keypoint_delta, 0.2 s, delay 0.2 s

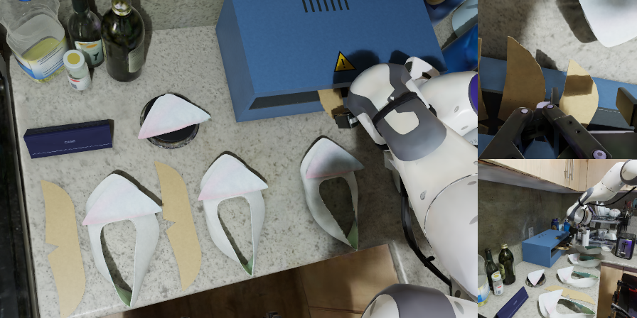R 436 820 364, -12 95 28, -91 1 -42, 62. Camera 953, 21 94 28, 98 -22 0

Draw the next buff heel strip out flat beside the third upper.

R494550513497499498505500503
